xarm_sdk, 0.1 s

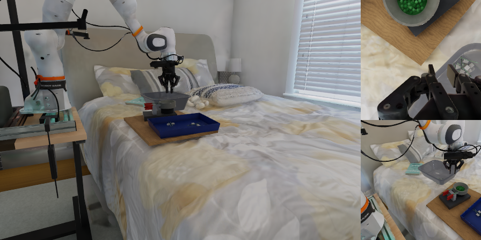R 601 -5 158, 3 -1 -100, -67 74 -3, 29. Camera 164 -1309 344, 35 90 -25, 93 -36 0
arm.set_servo_cartesian([601.3, -5.2, 158.0, -178.6, 0.7, -137.9])
arm.set_gripper_position(276)

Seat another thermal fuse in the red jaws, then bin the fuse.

arm.set_servo_cartesian([591.1, -46.4, 161.8, -179.6, 1.5, -144.4])
arm.set_gripper_position(267)
